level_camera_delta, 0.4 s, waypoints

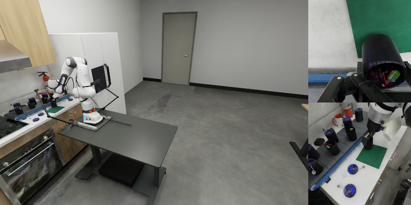R -1261 829 1637, -33 94 9, -36 -3 -93, 63. Camera 1081, 0 45 89, 100 0 0

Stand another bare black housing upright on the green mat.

R506514504504502499460
